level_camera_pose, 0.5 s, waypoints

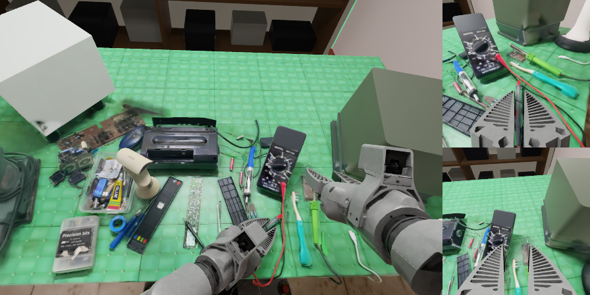R 246 440 211, 8 74 66, 99 0 -12, 50. L 154 600 137, 65 59 49, 60 0 -80, 17. Camera 620, 4 85 53, 100 -5 0
R561610303508574566599500488050 L539650284565559549560500420017

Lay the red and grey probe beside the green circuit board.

R561610303508574566599500488051 L530642278565559549560500420010
